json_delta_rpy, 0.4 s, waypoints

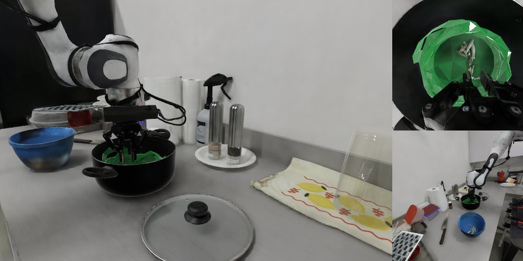R 570 22 74, 0 0 -100, -92 40 0, 25. Camera 239 -596 368, 68 68 -29, 71 -70 2

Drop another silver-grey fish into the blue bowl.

{"arm": {"position": {"x": -4.4, "y": -10.9, "z": -58.0}, "rotation": {"roll": 0.0, "pitch": 0.0, "yaw": 2.5}}}
